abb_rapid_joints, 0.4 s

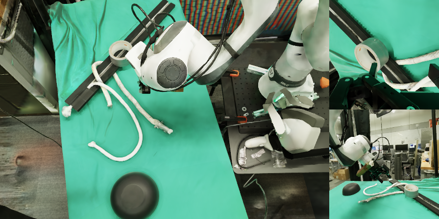R joints -1 7 17 -133 -57 132 54, 546 42 160, 30 -55 -78, 2 82 -57, 74. Camera 449 525 890, 1 -42 -91, -100 -3 0
MoveAbsJ [-1.0,6.6,17.3,-132.7,-57.4,132.5,53.7], vmax, fine, tool0;
g_MoveTo 74.3;

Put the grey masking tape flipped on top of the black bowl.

MoveAbsJ [1.2,17.7,10.7,-138.1,-107.8,126.5,64.0], vmax, fine, tool0;
g_MoveTo 79.7;
